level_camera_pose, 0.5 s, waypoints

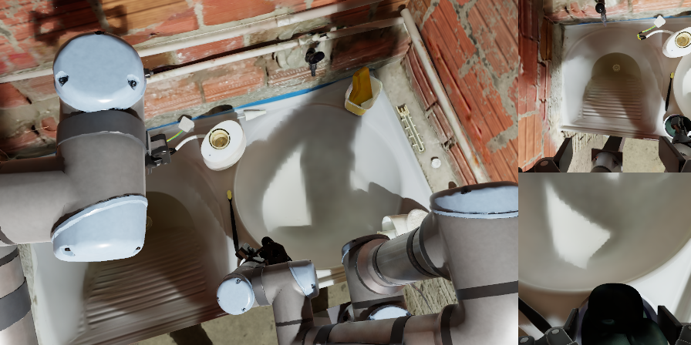R 22 1139 128, 22 93 30, 71 5 -70, 82. L -217 620 204, -25 97 1, 93 24 29, 87. Camera 1201, 0 95 32, 100 0 0
R506785282522593530571505430082 L446655301475597501593524529087

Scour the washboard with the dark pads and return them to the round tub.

R505783281522593530571506430082
